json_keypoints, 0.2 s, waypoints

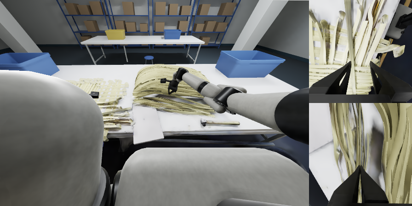R 643 -68 120, 6 25 -97, 97 -26 0, 3. L 442 484 146, 5 -17 -98, -96 -29 0, 49. Base. Camera 66 62 586, 70 0 -71, 0 -100 0
{"right": {"points": [635.1, -97.6, 235.6, 631.9, -65.1, 119.6, 653.8, -71.0, 119.5]}, "left": {"points": [435.7, 504.2, 264.3, 409.0, 474.3, 146.1, 475.1, 494.5, 146.3]}, "base": [0.0, 0.0, 0.000]}

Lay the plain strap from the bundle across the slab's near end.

{"right": {"points": [628.1, -93.9, 238.7, 626.3, -61.6, 122.7, 645.7, -66.5, 122.8]}, "left": {"points": [435.7, 504.0, 264.3, 408.7, 474.0, 146.0, 475.8, 494.5, 146.2]}}
